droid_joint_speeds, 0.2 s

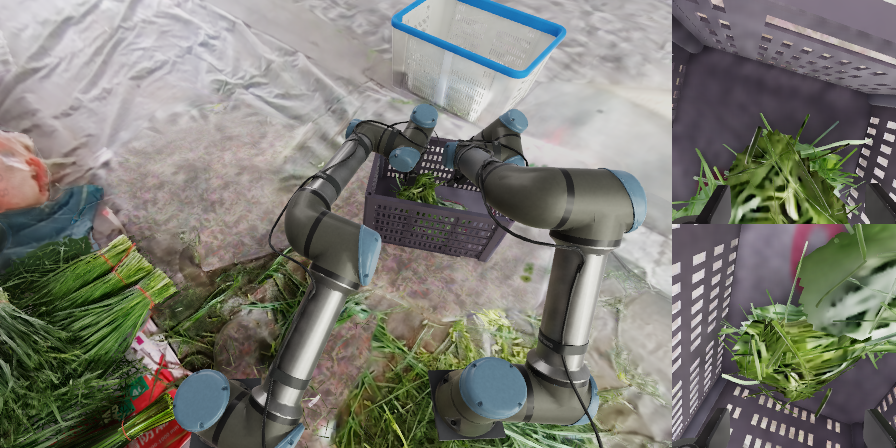R joints -95 -131 -84 -46 115 85, 735 -393 233, 18 37 -91, -98 0 -19, 88. L joints -120 -156 -32 -75 95 -120, 736 -244 229, 17 4 -98, 98 0 17, 88. Camera -144 24 1237, 56 -1 -83, -4 -100 -1

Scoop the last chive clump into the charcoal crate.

[-0.02, 0.43, -0.05, -0.45, -0.08, 0.10, 0.00, 0.03, 0.33, -0.11, -0.23, -0.16, 0.17, 0.00]
